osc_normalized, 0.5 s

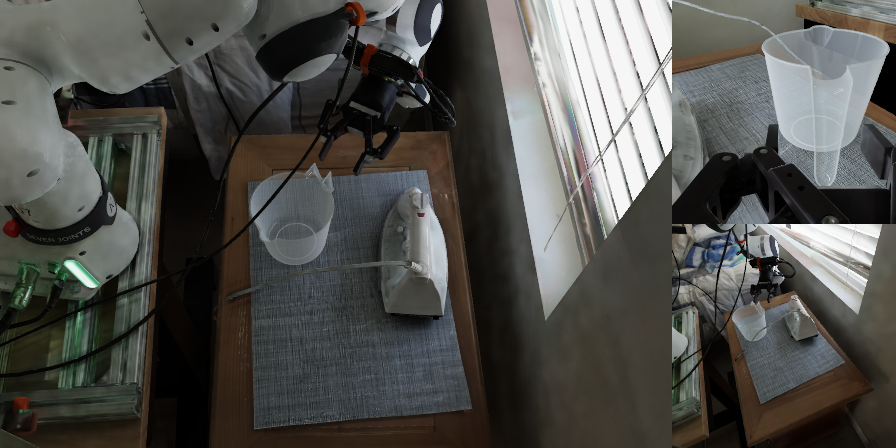R 380 155 95, -51 -82 -25, -85 53 -2, 62. Camera 331 -498 1036, 3 49 -87, 100 -7 0

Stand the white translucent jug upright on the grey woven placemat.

[0.051, 0.076, 0.299, 0.000, 0.005, -0.001, -0.43]
